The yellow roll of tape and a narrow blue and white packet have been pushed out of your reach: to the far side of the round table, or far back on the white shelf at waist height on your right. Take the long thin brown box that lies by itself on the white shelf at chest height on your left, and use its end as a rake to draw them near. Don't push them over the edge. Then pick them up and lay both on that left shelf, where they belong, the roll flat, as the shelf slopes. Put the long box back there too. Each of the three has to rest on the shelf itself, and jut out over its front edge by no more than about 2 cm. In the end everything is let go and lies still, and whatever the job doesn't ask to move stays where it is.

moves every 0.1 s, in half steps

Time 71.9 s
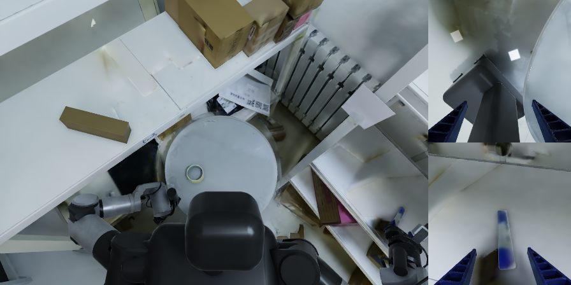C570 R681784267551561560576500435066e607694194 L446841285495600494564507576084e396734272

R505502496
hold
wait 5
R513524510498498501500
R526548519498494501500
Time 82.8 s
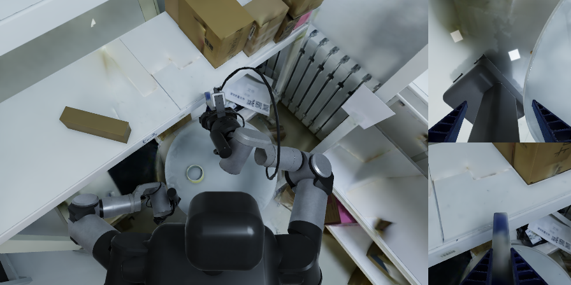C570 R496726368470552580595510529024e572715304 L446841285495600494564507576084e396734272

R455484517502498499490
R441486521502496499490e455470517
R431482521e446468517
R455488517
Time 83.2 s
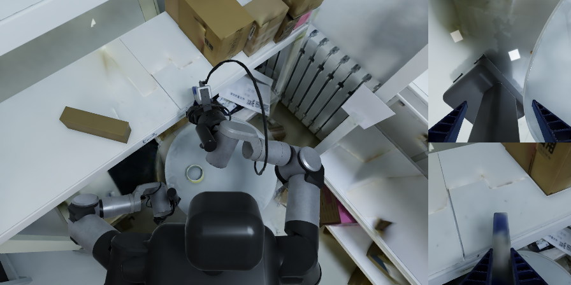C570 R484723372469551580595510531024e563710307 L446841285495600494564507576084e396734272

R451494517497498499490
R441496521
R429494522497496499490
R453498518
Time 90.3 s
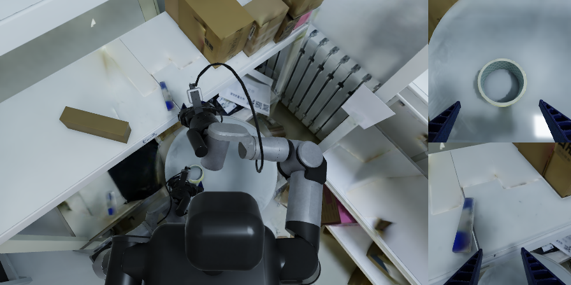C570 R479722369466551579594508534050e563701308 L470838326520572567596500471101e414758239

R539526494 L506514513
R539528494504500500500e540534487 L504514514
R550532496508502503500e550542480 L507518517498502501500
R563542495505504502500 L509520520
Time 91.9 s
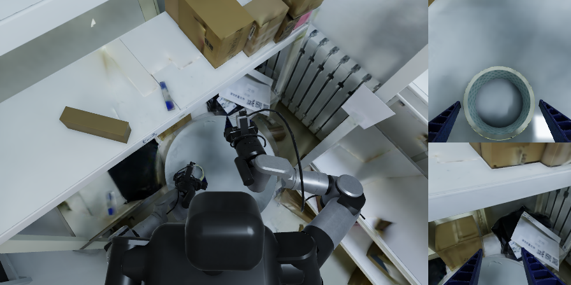C570 R519748368473533591596503527050e599722285 L475851335521572566596500470101e424762249

R535538489 L500508509
R538532486503502501500 L500508509
R547532484507504501500 L502510510
R561546480506506498500 L503512512
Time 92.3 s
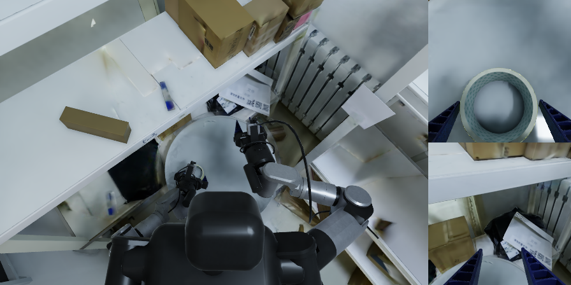C570 R529754366476528593597502525050e606724276 L475853336521572566596500470101e426762250

R534534483 L500508509
R536528478500502500500 L499506507
R549524472504502500500 L501506508
R559530470504504498500e529506435 L501508508
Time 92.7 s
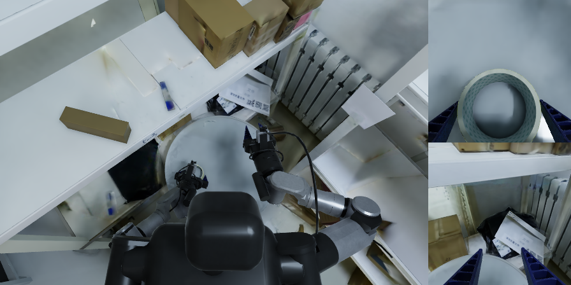C570 R539759362478526594597500523050e611724268 L475855337520572566596500470101e428762251

R536524478e515510454 L501504506
R528514479501504502500 L498504505
R527508477 L501502506
R525512476502502499500 L501502506
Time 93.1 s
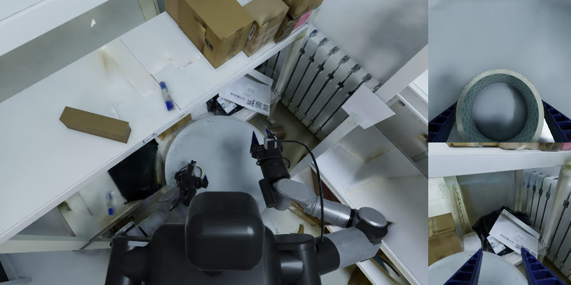C570 R546762358481525595598500520050e614725260 L475856338520573566596500471101e429763252

R520508481 L502502506
R514506483 L501502506e497496512
R512504488500502500500 L500500504e495496513
R509504490 L497500503
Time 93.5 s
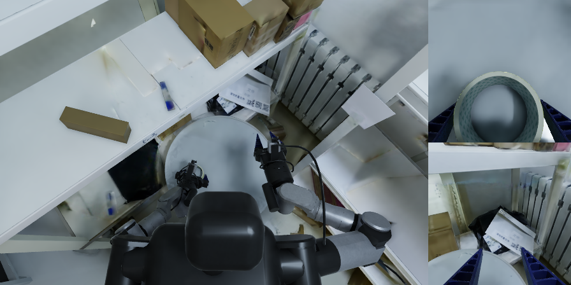C570 R549763355482524595598499519050e616723256 L476857339521572566596499471101e429762254

R507504491
R505502491 L499500503
R505502491 L500500504
R505502491
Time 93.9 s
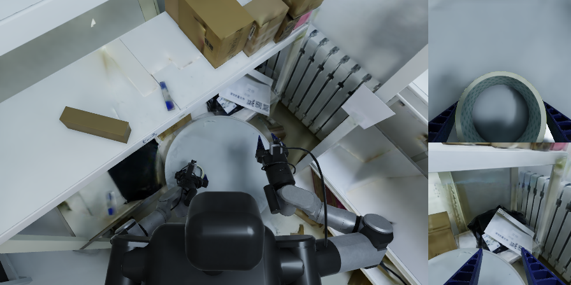C570 R551763354482524595598499518050e616722255 L475857339520572566596500471101e429762254

R503504492
R500502496
hold
hold
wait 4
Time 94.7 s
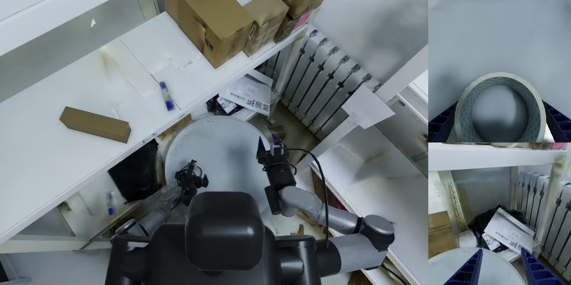C570 R551764353482524595598499519050e617722254 L475857339520572566596500471101e429762254

L500500500500500500460
L500500500500500500460
L500500500500500500460
L500500500500500500460
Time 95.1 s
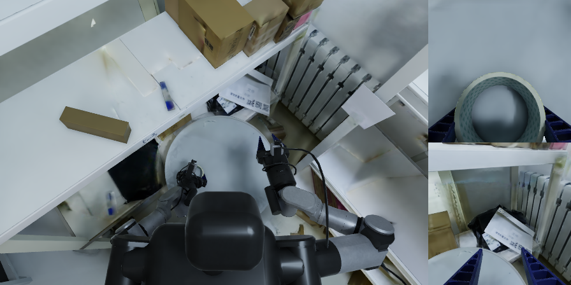C570 R551764353482524595598499519050e617722254 L475857339520572566596500471086e429762254

L500500500500500500460
L500500500500500500460
L498478496
L498456490
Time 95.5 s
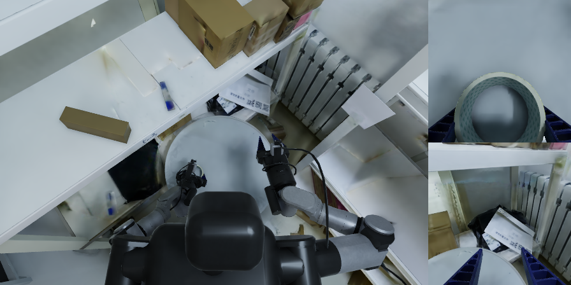C570 R551764353482524595598499519050e617722254 L475854339520573566596500471086e427762254

L499444487
L503444486
L501466493
L503488497
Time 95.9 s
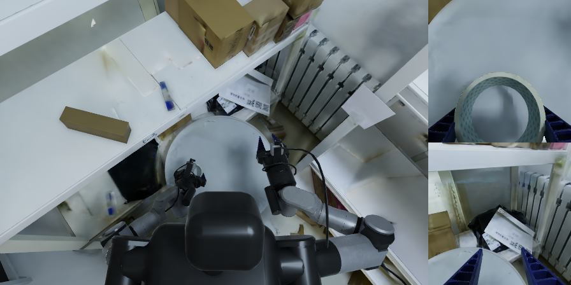C570 R551764353482524595598499519050e617722254 L475846337520572566596500471086e420760252

L500500496
L498500496
hold
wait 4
L529468518504498500490
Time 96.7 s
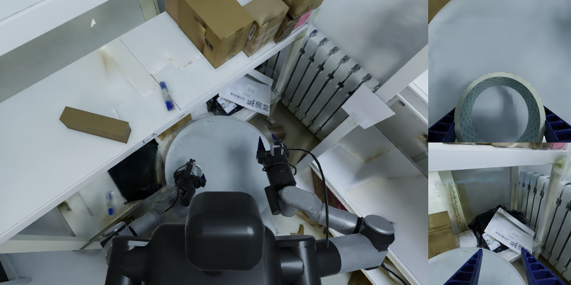C570 R551764353482524595598499519050e617722254 L475845337519573566596501471086e421760252

L561436535507494501490
L582410549511492500490
L572408552509490500490
L564406548507490501490
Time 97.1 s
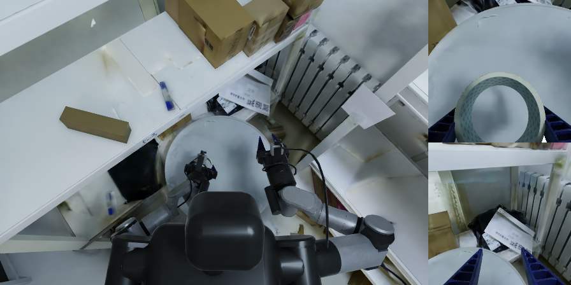C570 R551764353482524595598499519050e617722254 L488829345514570570597503477086e430762257

L562402547507490501490
L555398542507494501490
L552394539507496501490e529482562
L546390535507498501490e520474567
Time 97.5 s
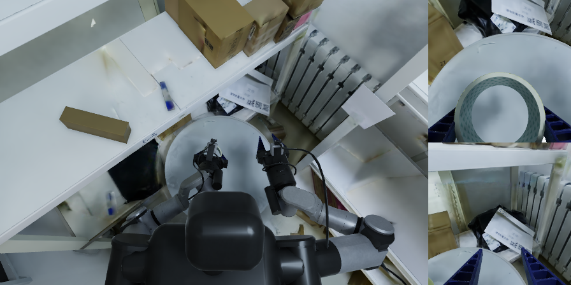C570 R551764353482524595598499519050e617722254 L498810352509567573598506483086e438760266

L546384530507504501490
L542386526507506501490
L539384525507506501490
L534384522506506499490e512456569
